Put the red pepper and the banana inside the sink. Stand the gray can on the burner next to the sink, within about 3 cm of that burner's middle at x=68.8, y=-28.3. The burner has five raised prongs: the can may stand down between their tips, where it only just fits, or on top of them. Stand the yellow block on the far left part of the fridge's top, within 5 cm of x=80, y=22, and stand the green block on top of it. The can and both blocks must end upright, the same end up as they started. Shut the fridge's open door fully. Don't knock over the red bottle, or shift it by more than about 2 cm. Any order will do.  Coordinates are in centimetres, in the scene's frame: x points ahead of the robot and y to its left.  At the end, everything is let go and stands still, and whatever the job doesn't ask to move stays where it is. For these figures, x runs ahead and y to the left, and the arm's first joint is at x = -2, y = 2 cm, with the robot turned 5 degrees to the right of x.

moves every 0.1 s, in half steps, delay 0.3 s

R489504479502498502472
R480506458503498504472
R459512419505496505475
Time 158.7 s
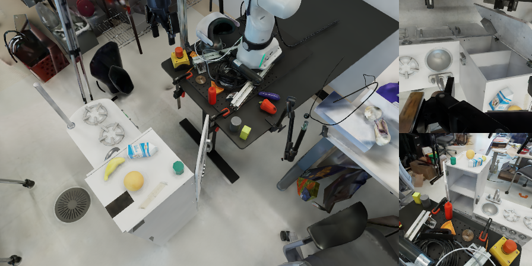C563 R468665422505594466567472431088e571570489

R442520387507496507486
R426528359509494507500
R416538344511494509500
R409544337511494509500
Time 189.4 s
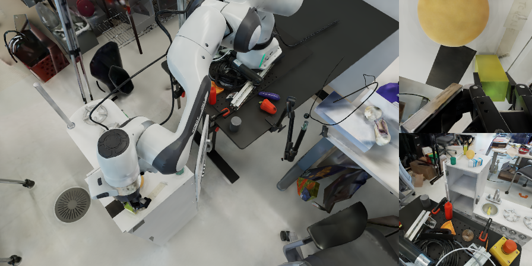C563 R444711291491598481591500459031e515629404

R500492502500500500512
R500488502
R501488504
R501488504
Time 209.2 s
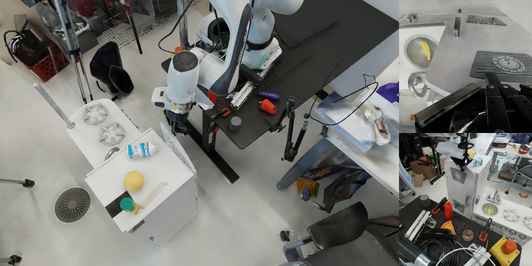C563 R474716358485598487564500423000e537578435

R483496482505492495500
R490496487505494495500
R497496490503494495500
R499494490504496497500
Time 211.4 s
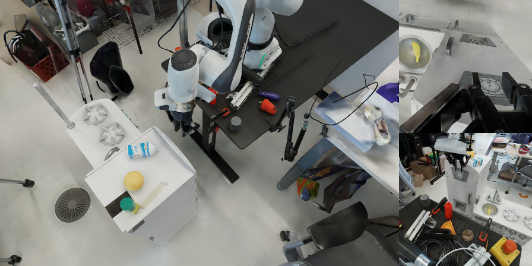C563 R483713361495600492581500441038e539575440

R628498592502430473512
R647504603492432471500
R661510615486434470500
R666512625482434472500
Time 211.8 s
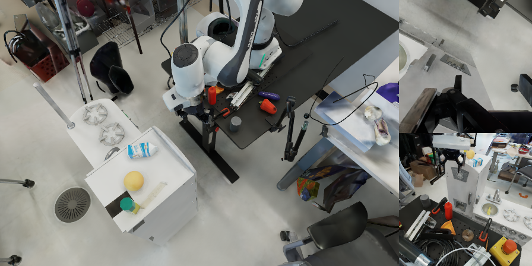C563 R498711370510600501597491479075e544572446

R668512622480434472500
R669514616478434473500
R672516608483432478500
R671518600488428487500
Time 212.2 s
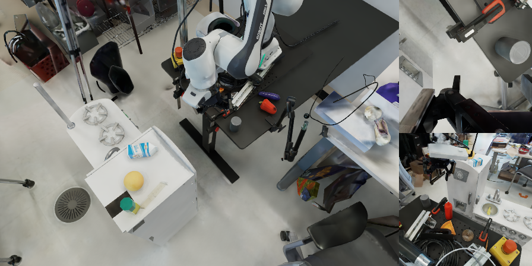C563 R517714380524597500597476510074e550569452

R671522588493428495500
R672524578494428499500
R650532566494436501500
R625540560492444503500
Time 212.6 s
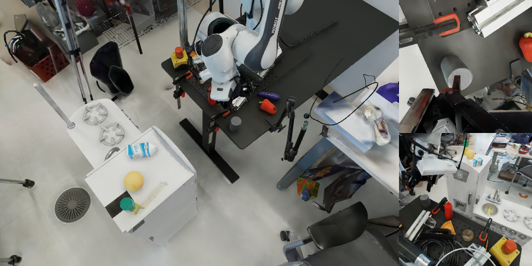C563 R541718392535594504583467545074e556568458

R582552551493464505500
R553560545495482505500
R525560537499494504500
R509556533
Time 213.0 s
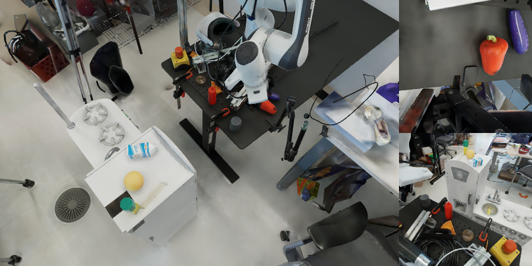C563 R567722399534593514560467573074e561567458

R498544527
R495534521
R494522517499502506500
R494514513499502506500
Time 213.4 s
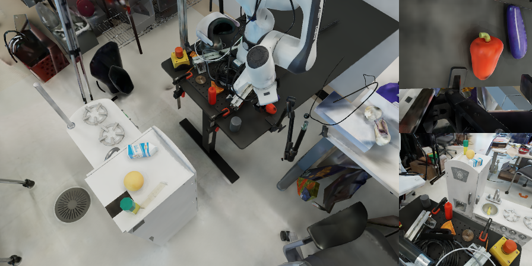C563 R572729402533593515557467575074e561568453

R494508513499502506500
R494506513499504504500
R492506515499504504500
R492506515499504504500
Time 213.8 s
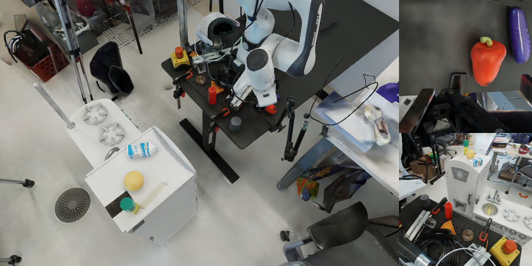C563 R572731403533593516557467575074e561569449

R492506517
R492504517
R494502513
R495498505
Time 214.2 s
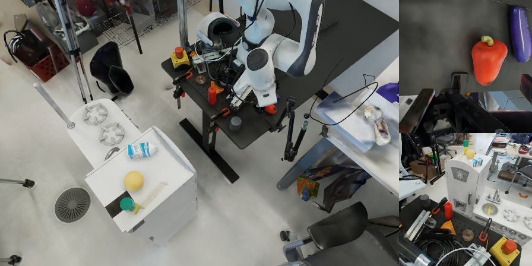C563 R572731403533593515558468575074e561569449

R496496501
R500496498
R500496498
R502496498
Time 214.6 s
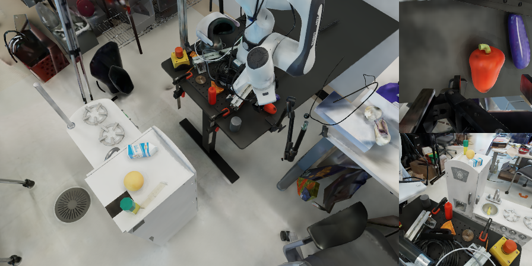C563 R571732405532594515559468575074e561569449

R502496498
hold
hold
hold
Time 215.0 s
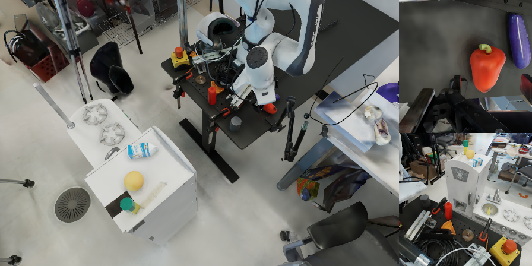C563 R571732404532594514559469575074e561569449

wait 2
R501502506500508500500
R499506508500518500500
R501518510500516500500
R503530510500510502500
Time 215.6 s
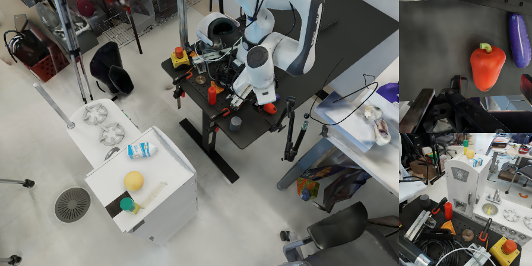C563 R571732404532594514559469575074e561569450

R507542509
R511552509
R515558506
R516560502
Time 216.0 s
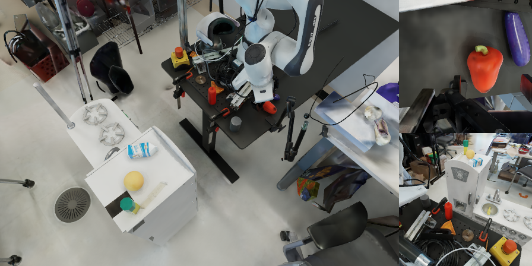C563 R572733406533594511565469570074e561569449

R514550496
R509538493
R507526491
R505518489
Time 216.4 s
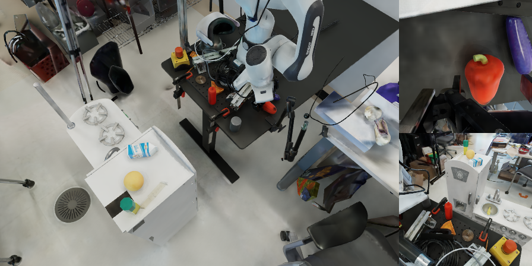C563 R573738408533594510565470569074e561571442

R505514489
R505512489
R503512492
R501510496
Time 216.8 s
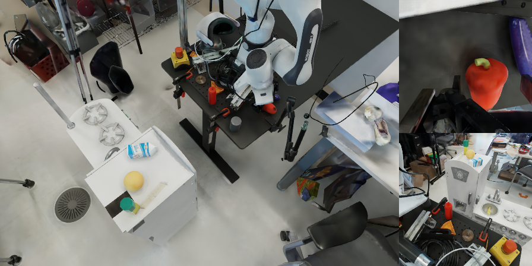C563 R574741408533594511565469569074e560573437

R500506498
hold
hold
hold
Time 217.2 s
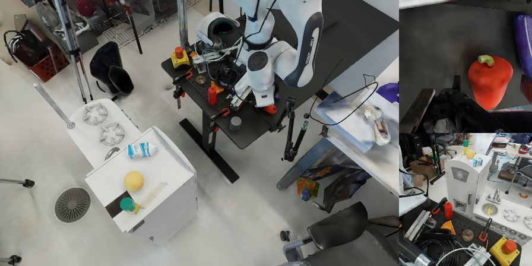C563 R574742407532594512565469570074e560574435

hold
hold
hold
hold
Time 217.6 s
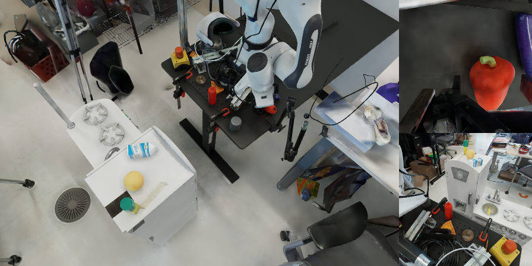C563 R574743407532594512565469569074e560575434

hold
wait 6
R501498504
R501500506
R501500504
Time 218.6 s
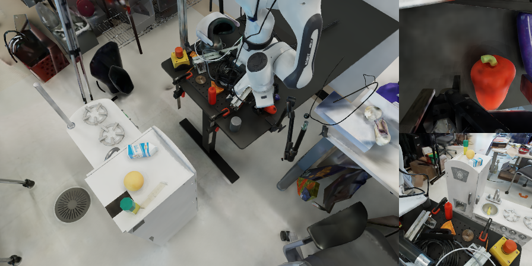C563 R574742406532594511565469570074e560574435

hold
hold
hold
R502500500500500500460
R502500500500500500460
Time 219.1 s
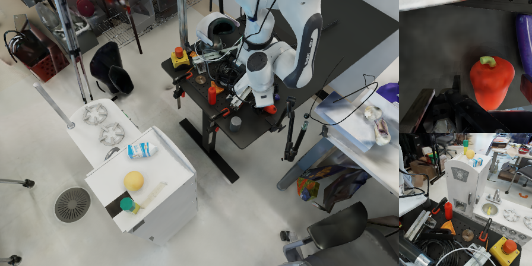C563 R574742407532594512565469570074e560574435

R502500500500500500460
R502500500500500500460
R500500500500500500460
R500500500500500500460
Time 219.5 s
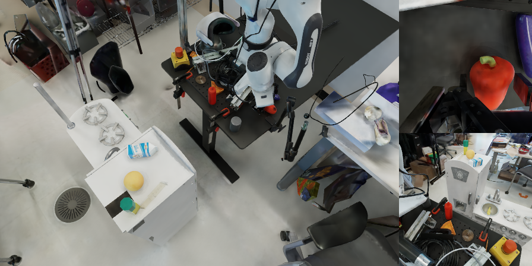C563 R574742407532594512565469570055e560574435

R500502502500502500462
R500502502500502500462
R500500502500502500462
R500500500
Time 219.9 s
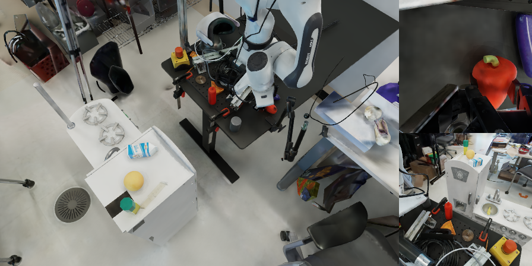C563 R574742407532594512565469570038e560574435

hold
hold
hold
R500474498
R498448498
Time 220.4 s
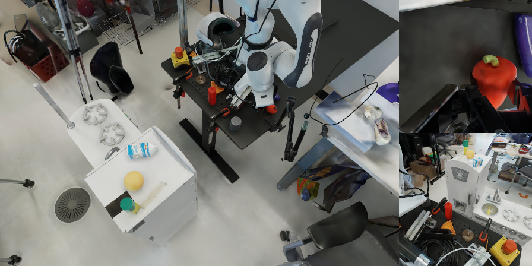C563 R574742407532594511565469569038e560574435

R471418480502510498490
R443392463503522495490
R401392441503536495490
R373400428505546493490
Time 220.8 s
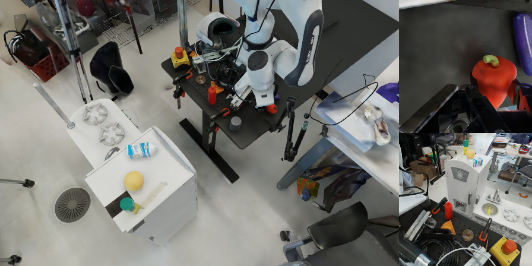C563 R574740406532594512565469569039e560573439

R358412422507554493490
R355424415509556491490
R348440418511560490490
R340452425515562490490
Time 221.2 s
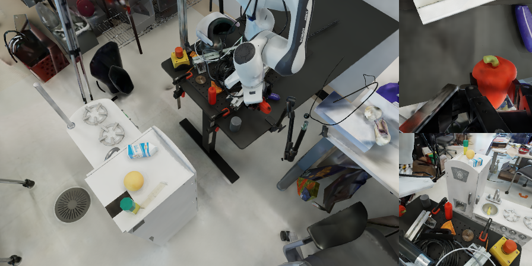C563 R558724396536593505576467555039e558568454

R329472445515560494490
R319492458516556498490
R313514479517544504490
R312530495515536510490
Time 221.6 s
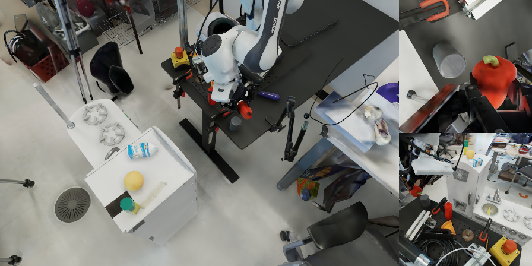C563 R536714384540591494588463529039e553568456

R312544511516530512490
R311554522516526514490
R311566532514524516490
R310574540515524518490
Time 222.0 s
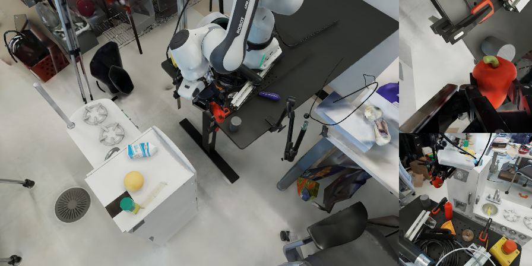C563 R513713382536593489593465511039e547570452

R310584546513522518490
R313590550513522520490
R313600550513520520490
R317608547513520520490
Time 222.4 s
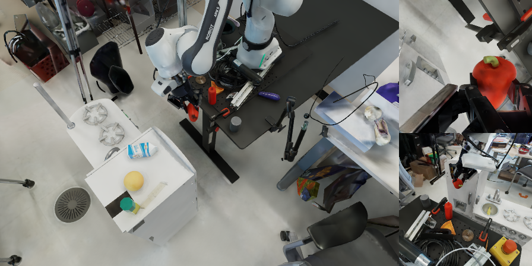C563 R486720388528595488596472495039e536574445

R320620541513520520490
R325630532513520520490
R333644519506524517490
R342656509500526514490
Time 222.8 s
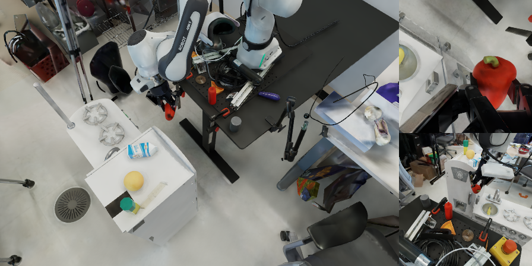C563 R465729394519598488597480484038e526581439

R356672493491528507490
R369684484484530502490
R387694469480530499490
R400702459478528499490
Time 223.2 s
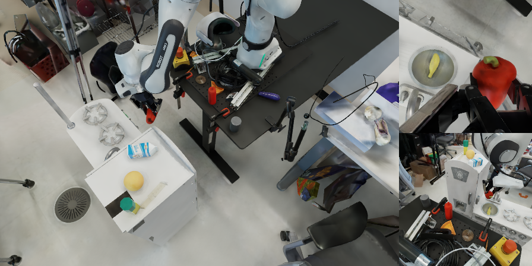C563 R443744396510599488595487471038e512594432

R412706449478526499490
R420708446480526499490
R430708443480526501490
R436708444480526501490
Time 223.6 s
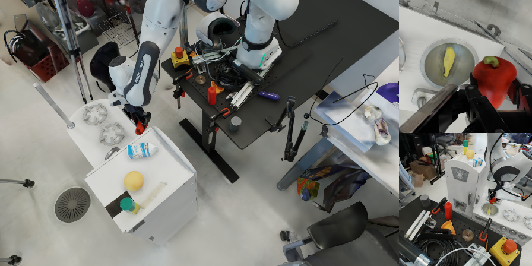C563 R428769391508596474588481457038e495618431

R449696450486520502490
R458684457492514503490
R469658466499510504490
R480634470500506502490
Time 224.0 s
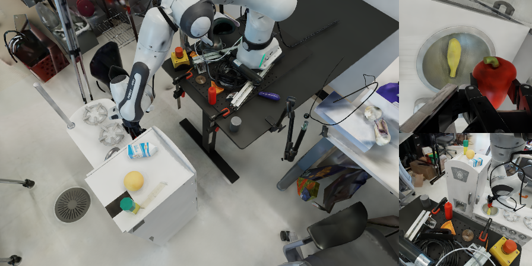C563 R422790383507593465583475451038e488641432

R491608479
R496588488
R500572500
R503564508508498499490
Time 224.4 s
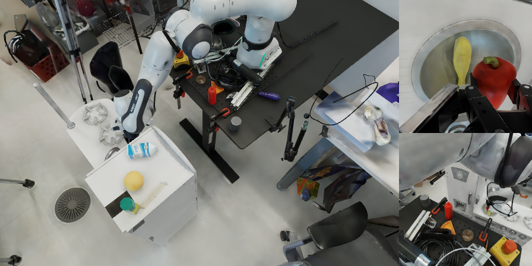C563 R418809375504592460581474448038e489664432

R508558513508498499490
R512554515508498499490
R515550518508498497490
R517546522510498497490
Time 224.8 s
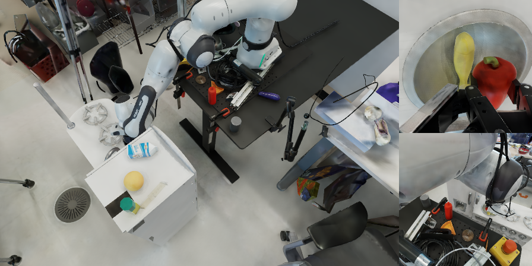C563 R416813372503591459581474448038e491673432

R515542524510498497526
R517540524510498497526
R519538524510498497526
R520538526510498497518
